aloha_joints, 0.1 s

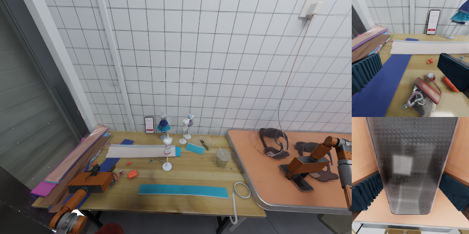R joints 137 -44 -86 -52 27 109 -36, 452 -720 61, -1 0 -100, 10 -99 0, 80. L joints -65 -89 102 -130 22 39 -18, 466 399 109, 93 2 -37, 2 -100 1, 88. Torso joints 141. Base. Camera 56 -1 739, 83 0 -56, 0 -100 2
[-1.142, -1.555, 1.783, -2.266, 0.378, 0.678, -0.319, 1.00, 2.396, -0.775, -1.502, -0.904, 0.466, 1.896, -0.631, 0.91, 0.141, 0.000, 0.000, 0.000]

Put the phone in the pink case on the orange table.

[-1.142, -1.555, 1.783, -2.266, 0.378, 0.678, -0.319, 1.00, 2.396, -0.775, -1.501, -0.904, 0.466, 1.896, -0.628, 1.00, 0.141, 0.000, 0.000, 0.000]
